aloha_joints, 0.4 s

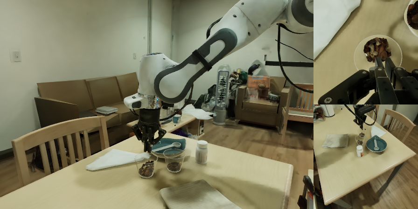R joints 8 30 6 -103 -8 136 -82, 653 148 108, 7 -4 -100, -98 -21 -6, 10. Camera 216 754 459, 54 -81 -24, -83 -56 2
[0.147, 0.516, 0.100, -1.799, -0.142, 2.373, -1.427, 0.12]

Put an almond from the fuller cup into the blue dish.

[0.045, 0.483, 0.094, -1.861, -0.128, 2.416, -1.540, 0.01]
